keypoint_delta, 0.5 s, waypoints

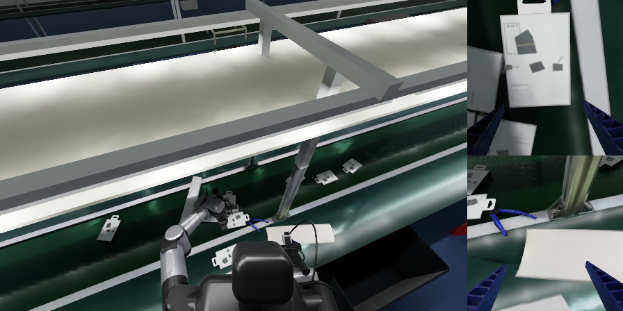R 246 1196 391, -14 59 80, 99 2 16, 103. L -66 1236 526, 27 96 6, 21 0 -98, 103. Camera 1284, -1 76 65, 100 2 0

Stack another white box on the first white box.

L503501505497501493497502503
